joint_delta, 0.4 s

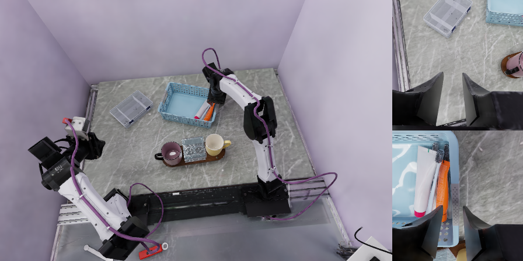R joints 22 127 112 -59 14 39, 447 -147 98, 35 -12 -93, -33 -94 0, 34. L joints 43 44 55 -57 47 35, 207 347 261, 85 -21 -48, -23 -97 2, 34. Camera -148 -1 940, 47 -3 -88, -10 -100 -2

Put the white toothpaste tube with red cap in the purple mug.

R498507480522499492500 L500500500500500500501
